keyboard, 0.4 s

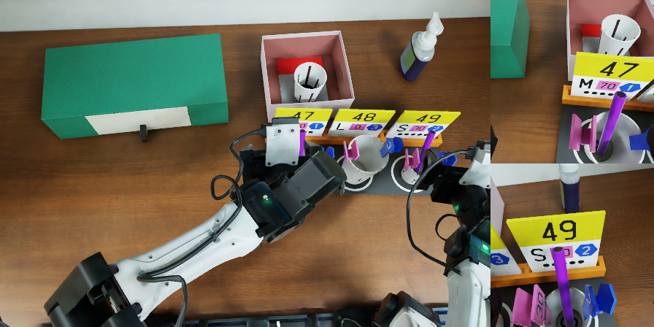R 406 724 285, 10 44 89, 99 2 -12, 97. L 70 700 298, 0 58 81, 100 -8 5, 97. Camera 897, 1 93 36, 100 -1 0

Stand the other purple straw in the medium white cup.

R> d10 r13 s16 k5 e5 j2 L> a43 r7 s14 k1 q3
